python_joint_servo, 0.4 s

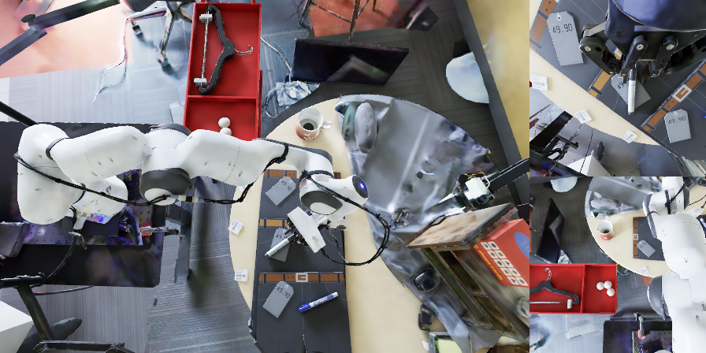R joints 9 70 -25 -51 1 90 -43, 649 -135 64, -48 -33 -81, 57 -82 -1, 34. Camera 559 -212 1197, 0 24 -97, 100 0 0
arm.servo_j([0.160, 1.229, -0.439, -0.898, 0.020, 1.578, -0.750])
arm.gripper.move(0.034)

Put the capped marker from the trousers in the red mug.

arm.servo_j([0.162, 1.243, -0.429, -0.930, 0.016, 1.635, -0.748])
